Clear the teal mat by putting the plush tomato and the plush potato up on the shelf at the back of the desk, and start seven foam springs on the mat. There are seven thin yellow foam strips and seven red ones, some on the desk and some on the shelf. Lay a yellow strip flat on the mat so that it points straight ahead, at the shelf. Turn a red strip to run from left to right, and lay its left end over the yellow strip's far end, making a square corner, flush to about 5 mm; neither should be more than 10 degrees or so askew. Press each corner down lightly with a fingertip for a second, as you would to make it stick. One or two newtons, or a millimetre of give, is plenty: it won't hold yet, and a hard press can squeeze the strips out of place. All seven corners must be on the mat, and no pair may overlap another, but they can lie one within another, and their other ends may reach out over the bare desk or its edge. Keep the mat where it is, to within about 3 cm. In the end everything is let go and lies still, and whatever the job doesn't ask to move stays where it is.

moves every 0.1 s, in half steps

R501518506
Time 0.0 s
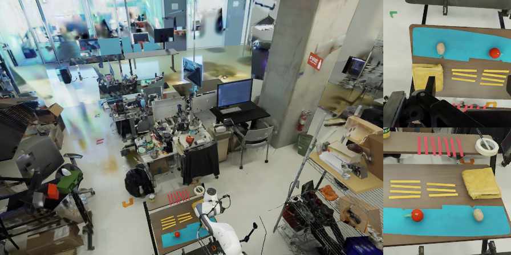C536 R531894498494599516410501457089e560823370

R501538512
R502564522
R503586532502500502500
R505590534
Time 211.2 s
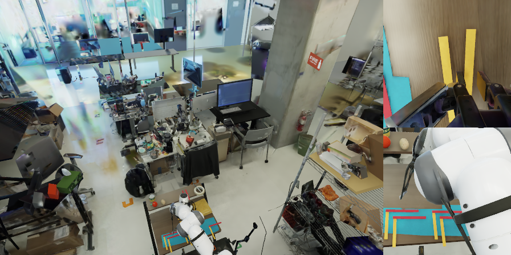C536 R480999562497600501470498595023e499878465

R505512506497504492500
R507508505497504492500
R506506503497504494500
R506504503499504494500
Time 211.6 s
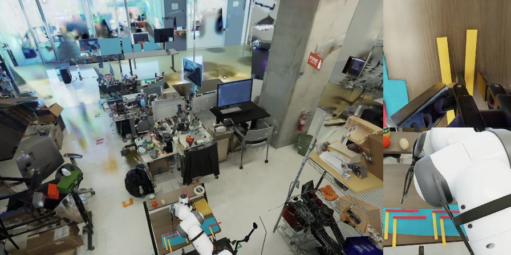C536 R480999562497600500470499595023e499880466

R506502501499504494500
R504502502499504494500
R502500504499504494500
R502500504500504496500
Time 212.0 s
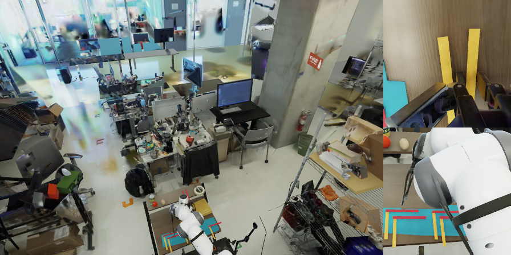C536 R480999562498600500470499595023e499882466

R502498504
R502498504
R502500502
R502502502
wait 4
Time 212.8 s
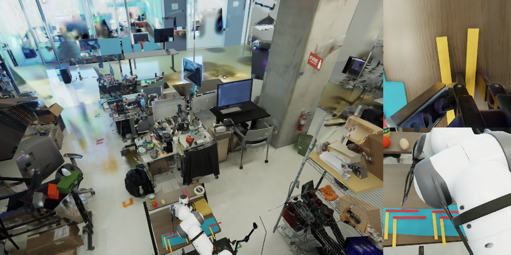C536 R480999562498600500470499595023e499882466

hold
hold
hold
R502502500500500498477
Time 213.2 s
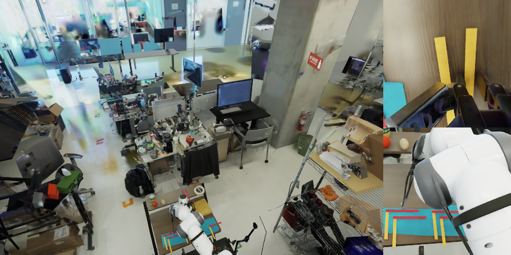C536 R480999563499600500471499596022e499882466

R502502498500500498477
R504502498498500498479
R504500498498500498489
R504480496498500500489
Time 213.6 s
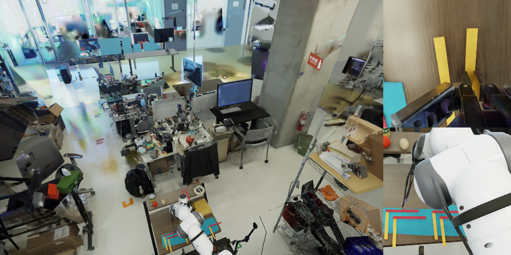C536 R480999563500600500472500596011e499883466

R506460495500500500489
R523438486500492500490
R540416474500482500490
R556414460498466500490
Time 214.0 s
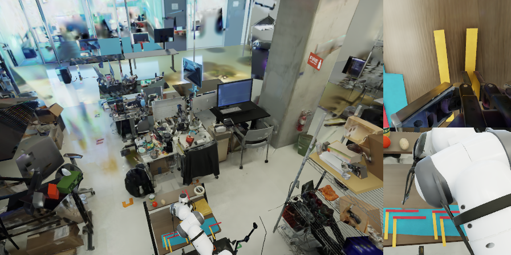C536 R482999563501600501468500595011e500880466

R567418447498454500490
R572434438498446502490
R572446434500442502490
R571458430500440504490
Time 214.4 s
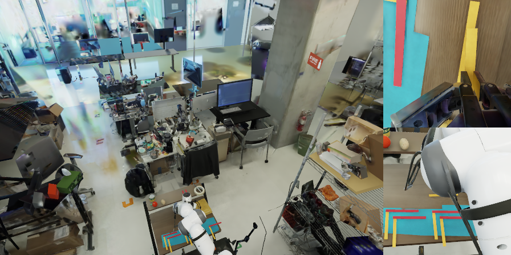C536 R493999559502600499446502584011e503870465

R567462429500440504490
R565464431501438506490
R566464433501438506490
R566464433501438506490
